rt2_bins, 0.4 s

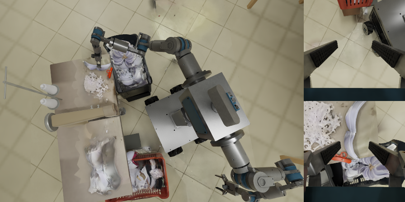R 483 -715 77, 19 -9 -98, -42 -91 0, 79. L 1 613 -104, 34 -16 -93, -43 -90 -1, 91. Base. Camera 310 -39 1394, -7 -14 -99, -91 42 0

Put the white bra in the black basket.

0 128 128 128 128 128 128 35 128 128 128 128 128 128 0 130 127 130
